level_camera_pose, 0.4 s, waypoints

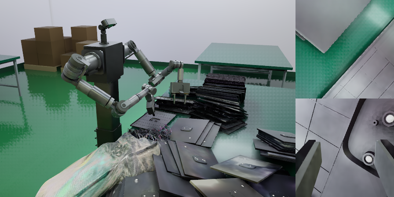R 49 834 1944, 23 87 44, -6 47 -88, 33. L 252 738 1931, -4 94 -34, -96 -13 -24, 80. Camera 905, 0 34 94, 100 0 0
R512709736523587544494547412033 L563684733496594466404487476080

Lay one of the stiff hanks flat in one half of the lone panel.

R495714703520597512481516403031
